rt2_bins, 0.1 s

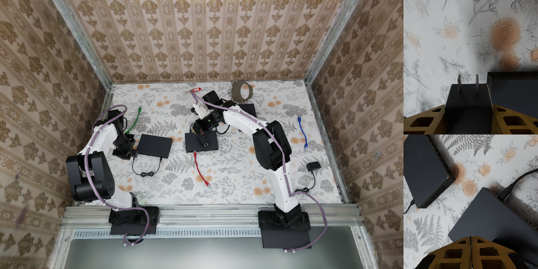R 370 65 94, 1 63 -78, 67 -58 -46, 0. L 258 357 80, 7 1 -100, 99 -10 7, 32. Camera -161 -9 975, 50 5 -86, 4 -100 -3

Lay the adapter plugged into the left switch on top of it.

0 128 128 128 128 128 128 255 133 122 127 128 129 115 201
